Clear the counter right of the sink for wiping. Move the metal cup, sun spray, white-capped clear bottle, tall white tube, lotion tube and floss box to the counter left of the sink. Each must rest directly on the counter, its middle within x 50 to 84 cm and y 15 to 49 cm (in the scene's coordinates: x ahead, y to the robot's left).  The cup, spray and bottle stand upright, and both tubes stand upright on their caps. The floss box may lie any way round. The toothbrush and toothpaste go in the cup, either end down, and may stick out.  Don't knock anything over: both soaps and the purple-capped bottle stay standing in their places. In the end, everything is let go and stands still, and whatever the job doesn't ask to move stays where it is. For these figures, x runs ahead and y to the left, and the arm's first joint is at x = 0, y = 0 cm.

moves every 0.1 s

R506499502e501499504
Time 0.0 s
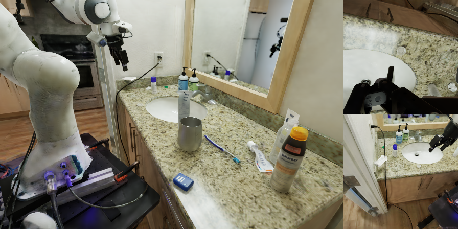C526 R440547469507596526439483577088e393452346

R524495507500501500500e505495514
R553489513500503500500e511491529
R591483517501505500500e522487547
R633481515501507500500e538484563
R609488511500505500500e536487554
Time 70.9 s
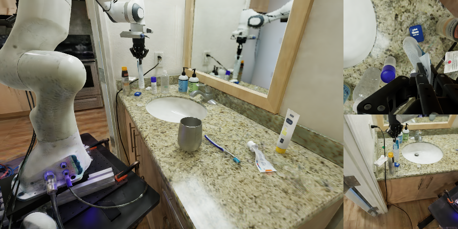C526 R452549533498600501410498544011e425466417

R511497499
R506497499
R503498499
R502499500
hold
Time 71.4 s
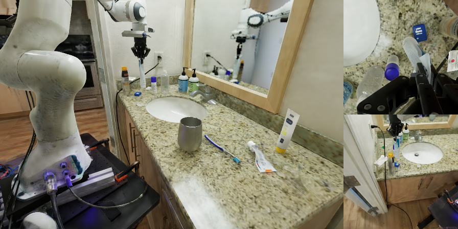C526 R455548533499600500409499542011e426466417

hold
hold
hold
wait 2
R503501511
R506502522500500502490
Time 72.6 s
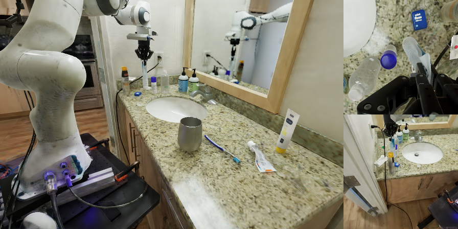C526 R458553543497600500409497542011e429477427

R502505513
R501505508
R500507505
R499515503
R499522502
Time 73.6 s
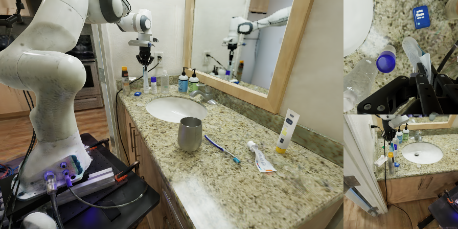C526 R459561545496600498409497542011e430483431

R500503502503500499490
R499503502503500499525
R499503502503500499525
R499503502503500499524
R499502499502500499514
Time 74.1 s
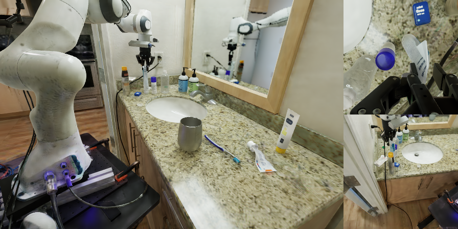C526 R459562547497600500409497542030e430483431

R498501497501500500505
R498499496
R498498497
R498498498
hold
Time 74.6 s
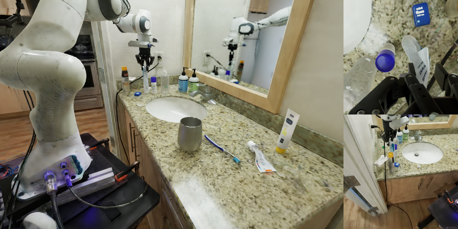C526 R458562546497600501409497542035e429481430

hold
R501501502
R501501502
R501501502
R501493502
R501485502
R501465502
R501447501
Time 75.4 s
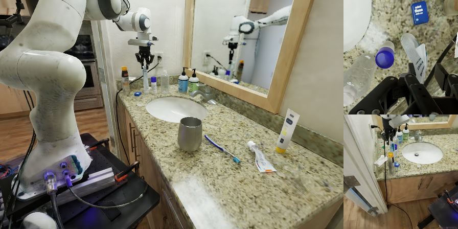C526 R458558546497600502409496542035e429480429

R500453498
R500467497
R500485497497501500495
R500497497497501500495
R500501498497501500500
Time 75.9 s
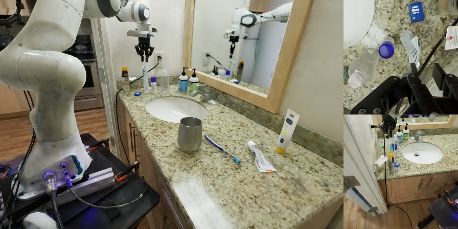C526 R458547546497600503409496541030e429479428

R501501498497501500500
R501501498497501500500
hold
R502500502
R502500502
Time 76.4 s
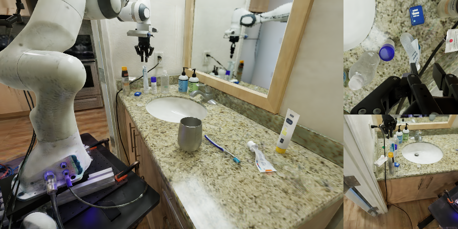C526 R458547546497600501409497541030e429480429

R502500502
hold
hold
hold
hold
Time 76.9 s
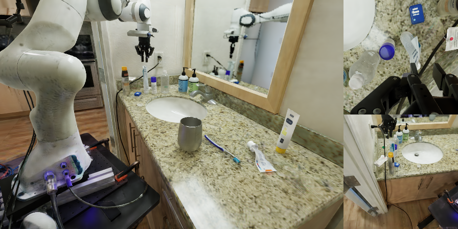C526 R458547546497600501409497542030e430481430

hold
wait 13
R504500496e501497497
R519500489500503500500e506493493
R542500477500506500500e513486485
R569499462500510500500e520479476
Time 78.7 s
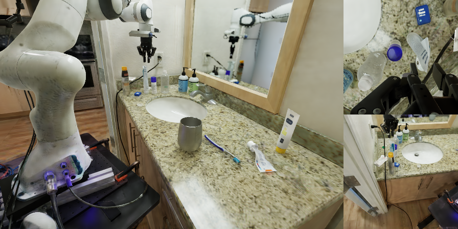C526 R465548543498600499411498545030e432479428

R593499444501513499500e526471465
R609499426502516499500e528464454
R617501405502517498500e527459444
R580501426502512499500e516467455
R577503412502512499500e511465449
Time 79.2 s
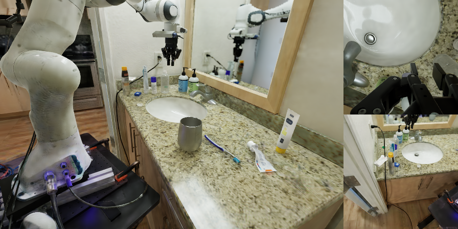C526 R505548515498600498423500564030e442470414

R574506395502515498500e505463442
R581510366501518497500e500459431
R559508393502513498500e497467445
R551509379502514498500e489467440
R539511367502516497500e480468438
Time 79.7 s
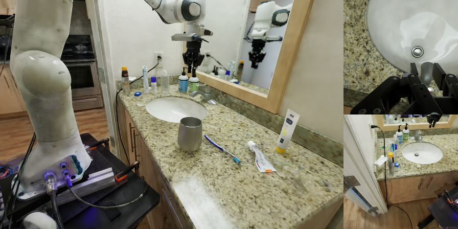C526 R532551471499600496440503580030e445460395

R524509400502512497500e480475452
R519512383502514497500e473475449
R508514373502516496500e465476449
R499519357502518496500e457476448
R494514393502512496500e463482461
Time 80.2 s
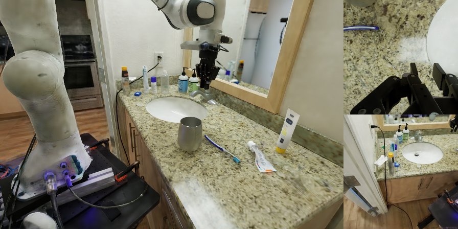C526 R538558422498600494461504592030e437452378

R484514397502512496500e458485466
R475514405501512495500e454487472
R469518403501513495500e452489475
R466518405501513495500e451491479
R466515419501511495500e455494484
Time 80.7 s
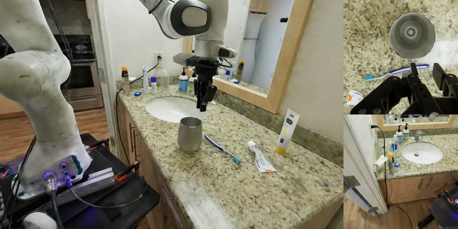C526 R529565388497600494477505597030e425448368

R472510440501509495500e461496490
R482504463501505495500e471498494
R493499481501502495500e481499497
R502497492501499495500
R507496496501499495500
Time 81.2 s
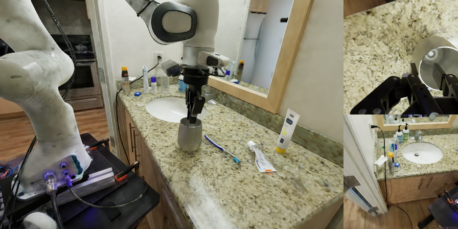C526 R519569373497600494487506599030e416447366

R510496497501498495500
R510496497501498495500
R510495497501498496500
R508496496501499497500
R505497497
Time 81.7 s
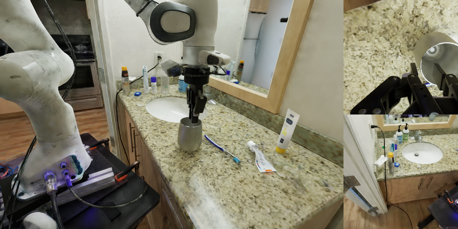C526 R521568372500600494486506599030e415447366

R503498498
hold
hold
hold
hold
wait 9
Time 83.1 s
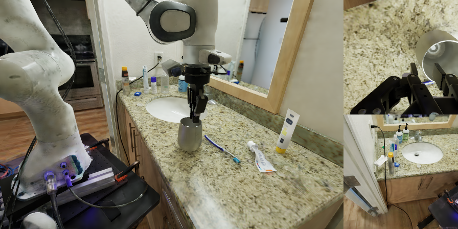C526 R521568372501600495486505599030e415447366

R501514501
R502527500
R502534500
R503535500
R503528499
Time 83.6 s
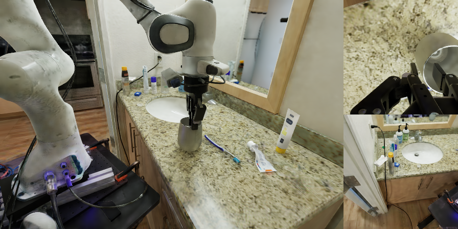C526 R521576372501600495485505599030e419447366

R504520499
R504512498
R503507498
R503504498499500499470
R503503498499500499470
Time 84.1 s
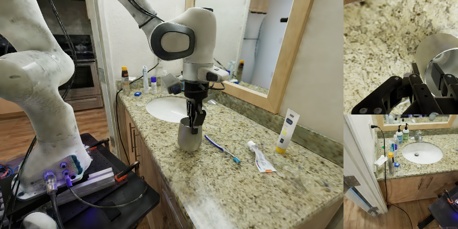C526 R521579372501600495485505599021e423448366

R502503498499500500474
R502503498499500500484
R502503498499500500494
R501503498499500500495
R501503498499500500495
R501503498499500500495
R501503498
R501503498
R501503498
R501503498
R501496498
R501489498
R501476498
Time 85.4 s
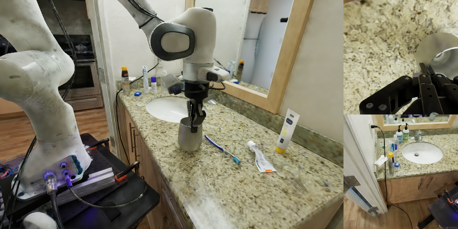C526 R522579372501600495485505599005e422448366

R501463498
R499464499
R497469499
R495478499
R494484499
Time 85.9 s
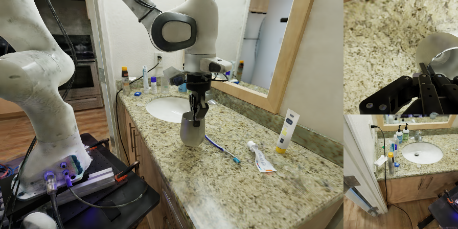C526 R523573372502600495485505599005e419447366

R494487499
R495488500
R497491500
R498495501
hold
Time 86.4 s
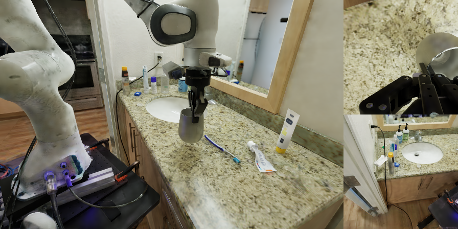C526 R522569371501600494485506599005e416447366

hold
R500502501
R501502502
R501502502
R501502501
R501502501
R501502500
R501502500
R501502500
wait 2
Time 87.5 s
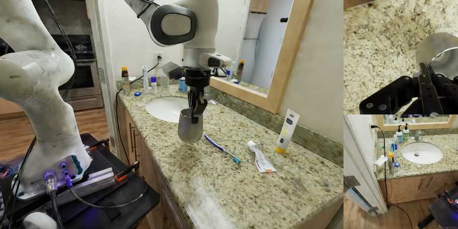C526 R521570372500600494485506599005e417447366

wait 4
R502500505e501500500
R505499518500496500495e505500501
R508499540501491500495e510501503
R511498565501485500495e517501506
R510498589501480500495e523502511
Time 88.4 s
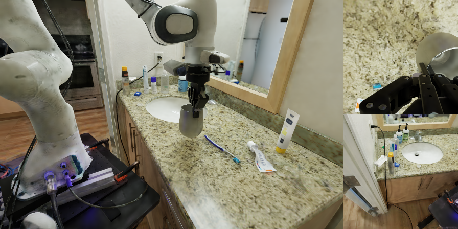C526 R524569384502600495475506597005e419447367

R505498611501475501495e527504517
R495499628500472501495e529505524
R481500642500469502495e530507531
R482502601500479503495e522506523
R471502605500478503495e520507528
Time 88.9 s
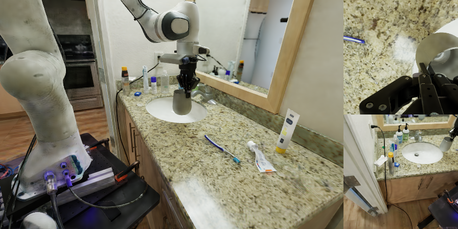C526 R520568431505600496441506581005e427449376

R458502611500477503495e517509533
R438502630500472503495e512511541
R448502599499478502495e508509534
R435504598499478502495e503510538
R425504595499477502495e498511540
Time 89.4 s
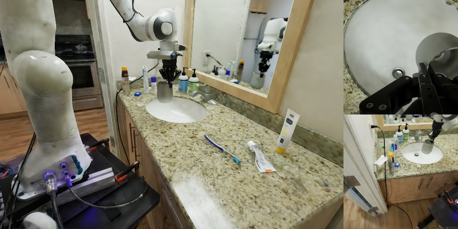C526 R502569469505600498420505560005e430452386

R413505596499476502495e493513542
R407505590499476502495e489513542
R413505574498480502495e488513537
R430504554498485502495e489511530
R456503532498491502495e493508520
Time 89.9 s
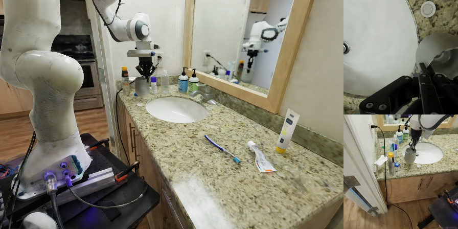C526 R466571504506600500405505529005e426456400

R481501515499497502495e497505511
R497500503
R503499498499502502495
R502499497499502502495
R499499497
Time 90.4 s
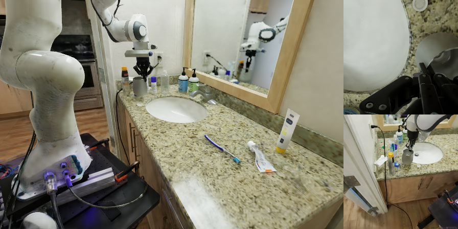C526 R463571507506600500404505527005e425457402

R498499497
R498499498
R498499499
R498499500
hold
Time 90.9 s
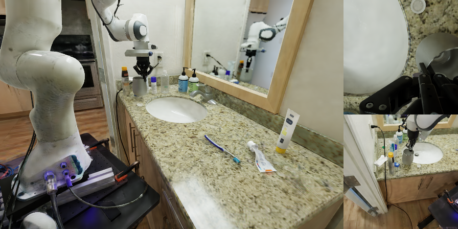C526 R463571506504600499404504528005e425457403

hold
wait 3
R500506499
R500512499
R500519499
R501524500
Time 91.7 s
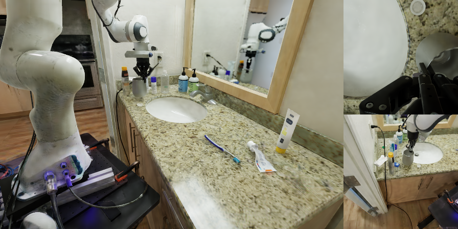C526 R463573505503600498404504528005e426457404

R501522501
R501519503
R501513503503500498495
R501509503503500498495
R501506502503500498495
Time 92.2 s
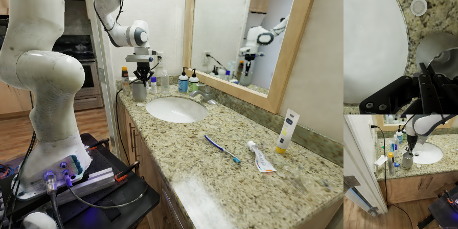C526 R463578506503600497404504528005e427459406

R501504501503500498495
R501503501503500498518
R501503501503500498518
R501503501503500498516
R501504500503500498506
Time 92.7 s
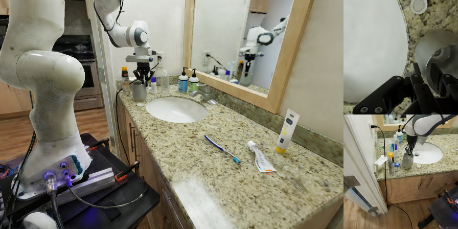C526 R463579506503600498404504528022e427459406

R501504499
R501503497
R501500497
R501498498
R501497498
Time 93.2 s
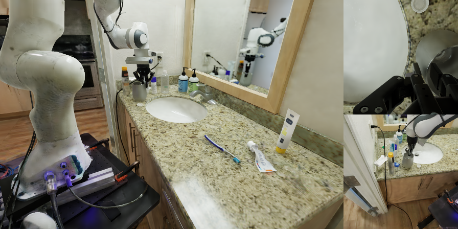C526 R463580506504600500404504528022e426459406

R500497499
R500498499
R500491499
R500484499
R499472499
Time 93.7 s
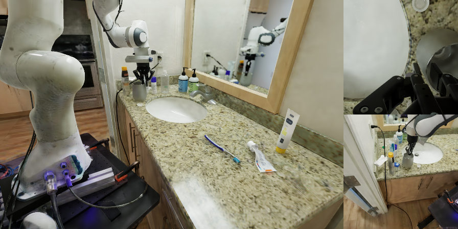C526 R463577507505600501404505528022e426458405

R499461498
R498467497
R499476497497501501500
R499488498497501501540
R499497499497501502540
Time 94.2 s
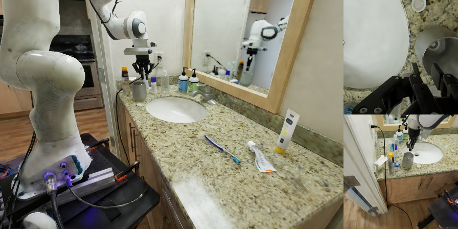C526 R463568506506600502404505528030e424455400

R499500500497500502540
R499501500497500502540
R499501500497500502536
R500500502497500501527
R500501504498500501517
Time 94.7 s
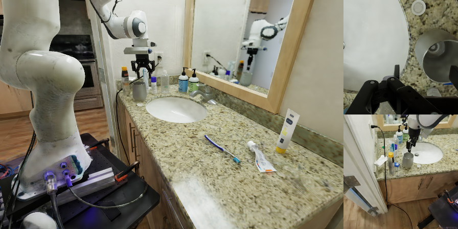C526 R463567505505600500404505528073e424455400

R500502504499500501508
R500503504
R499502502
R499501501
hold
